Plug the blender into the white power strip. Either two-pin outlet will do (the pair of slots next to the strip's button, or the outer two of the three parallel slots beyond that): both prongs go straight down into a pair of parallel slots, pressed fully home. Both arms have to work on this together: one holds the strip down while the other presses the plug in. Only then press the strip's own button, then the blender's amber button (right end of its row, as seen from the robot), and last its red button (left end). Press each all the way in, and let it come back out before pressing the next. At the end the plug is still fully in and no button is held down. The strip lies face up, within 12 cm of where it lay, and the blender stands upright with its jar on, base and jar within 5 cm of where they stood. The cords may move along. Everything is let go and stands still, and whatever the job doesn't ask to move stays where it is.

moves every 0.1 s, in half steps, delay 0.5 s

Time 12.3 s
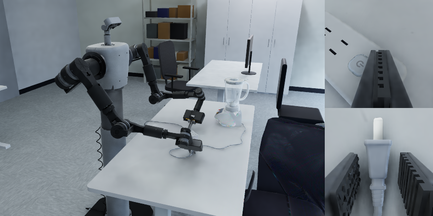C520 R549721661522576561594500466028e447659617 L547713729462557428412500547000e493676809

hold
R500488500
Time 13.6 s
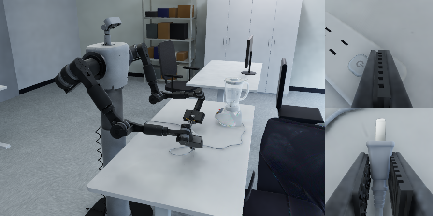C520 R549715661523576561594500465014e447659616 L547713729462557428412500547000e493676809

R501458533484466450490
R501472533479464448490
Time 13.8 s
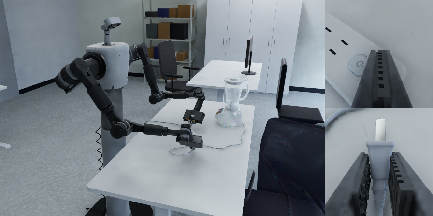C520 R549714661522576561594501465014e446659616 L547713729462557428412500547000e493676809

R500478536478464451490
R500480540476466451490
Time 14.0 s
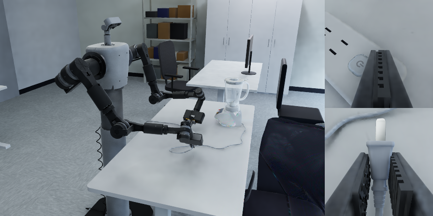C520 R550708663525576560595492471013e445660616 L547713729462557428412500547000e493676809

R500484542474466450490
R500486547472466451490
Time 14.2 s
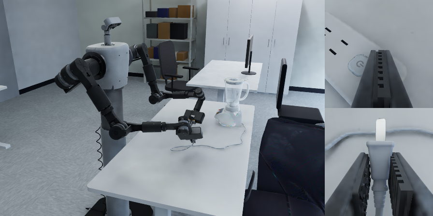C520 R550703666532574559595472484013e442662615 L547713729462557428412500547000e493676809

R500488547470468453490
R501490549469468454490
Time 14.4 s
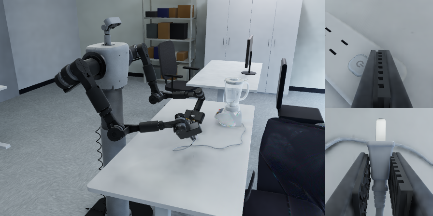C520 R551701669537573558590457497013e440664615 L547713729462557428412500547000e493676809

R501494551467470455490
R502496552464470453490
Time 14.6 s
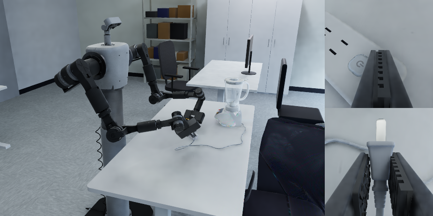C520 R551698675545570556576437517013e437666614 L547713729462557428412500547000e493676809

R502498552462470454490
R502500552460472455490
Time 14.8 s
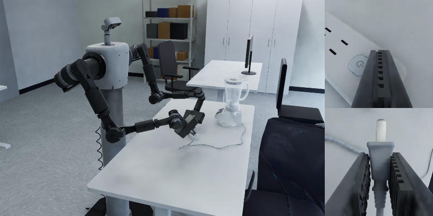C520 R552696680551567554560427533013e435668614 L547713729462557428412500547000e493676809

R501502551459474457490
R501504551457474458490
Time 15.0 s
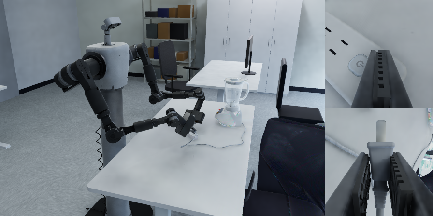C520 R552695684557564551542424549013e433668614 L547713729462557428412500547000e493676809

R501506549455476459490
R501506549453476459490
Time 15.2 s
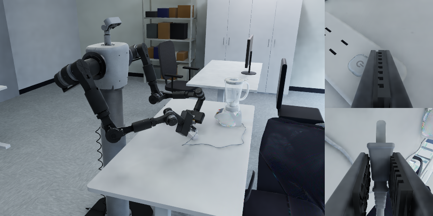C520 R553695689563561548522426564014e433669614 L547713729462557428412500547000e493676809

R501512549452478462490e522484503
R502514548452480460490e525482506
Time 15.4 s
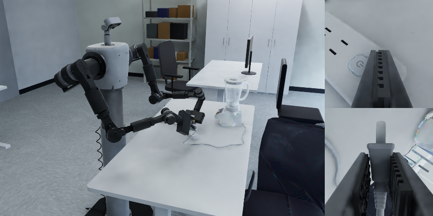C520 R553696693567558546508433573014e432669615 L547713729462557427412500547000e493676809

R503522550456482467490
R501534551465488474490
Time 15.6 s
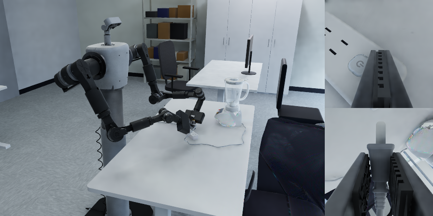C520 R554696699574553542486451586014e433669616 L547713729462557427412500547000e493676809

R501528538483494487490
R495526523e515490507
